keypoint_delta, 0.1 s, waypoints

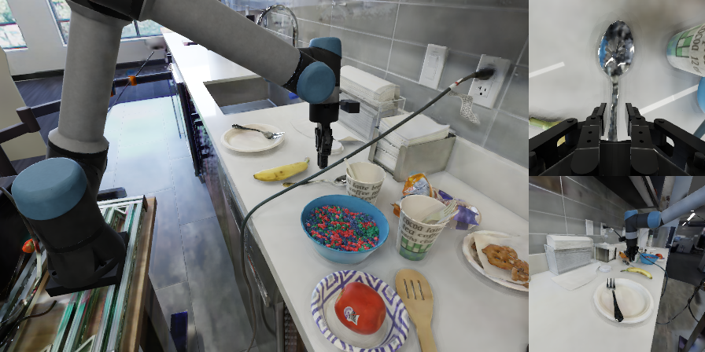R 141 419 695, 0 97 -25, 1 -25 -97, 22. Camera 490, -2 55 83, 100 4 0

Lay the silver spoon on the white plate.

R500506497500500498499502506
